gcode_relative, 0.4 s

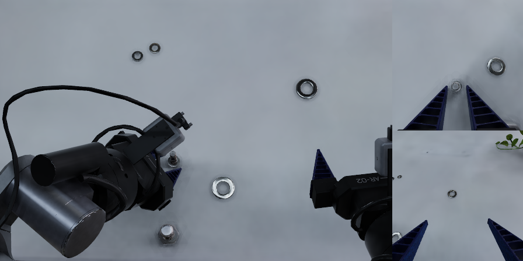R 346 -215 126, 81 14 -57, 15 -99 -2, 103. L 345 51 27, 39 -49 -78, -78 -63 0, 34. Camera 144 6 893, 28 1 -96, 3 -100 0

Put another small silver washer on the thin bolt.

T2 G91 G1 X11.4 Y33.2 Z23.8 A-0.3 B0.0 C1.3 S34.0
